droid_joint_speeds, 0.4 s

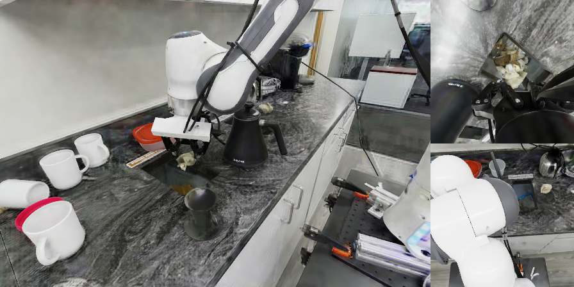R joints 8 20 16 -121 -18 147 91, 563 242 46, 16 -2 -99, 80 58 12, 49. Camera 143 576 401, 58 -65 -50, -76 -65 -4

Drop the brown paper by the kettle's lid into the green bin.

[0.02, 0.03, -0.02, 0.00, -0.02, 0.03, 0.02, 0.89]
